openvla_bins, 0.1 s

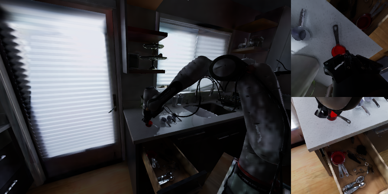R 14 241 852, -5 90 43, -61 31 -73, 4. Camera 525, 1 -96 -27

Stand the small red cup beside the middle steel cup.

132 128 131 128 133 129 0
